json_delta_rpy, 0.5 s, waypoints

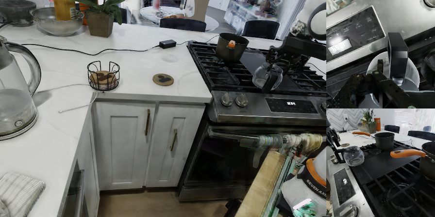R 302 -261 141, 9 -18 -98, 93 38 1, 56. Camera 209 635 461, 45 -64 -62, -74 -66 14

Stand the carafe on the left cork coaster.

{"arm": {"position": {"x": 1.1, "y": -6.7, "z": -34.0}, "rotation": {"roll": -0.3, "pitch": 0.4, "yaw": 0.0}, "grip": 0.65}}
